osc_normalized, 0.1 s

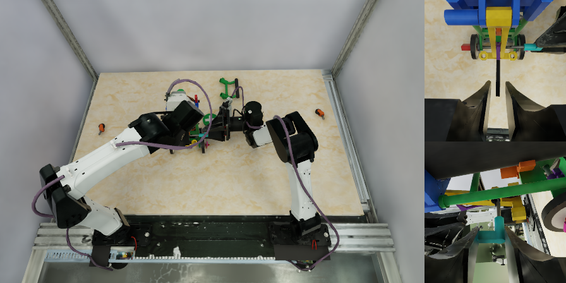R 343 12 133, -3 100 0, -20 -1 -98, 32. L 275 88 222, 69 2 -73, 2 -100 -1, 20. Camera -158 -46 946, 49 4 -87, 1 -100 -4

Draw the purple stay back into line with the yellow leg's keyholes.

[0.000, 0.000, 0.000, 0.000, 0.000, 0.000, 0.56, 0.000, 0.000, 0.000, 0.000, 0.000, 0.000, 0.56]
